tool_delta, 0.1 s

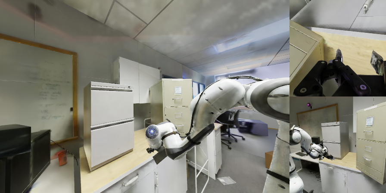R 80 396 682, 13 67 73, -86 44 -24, 59. Camera 545, 0 -2 100, 100 3 0

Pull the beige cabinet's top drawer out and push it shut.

R479454488495508522506
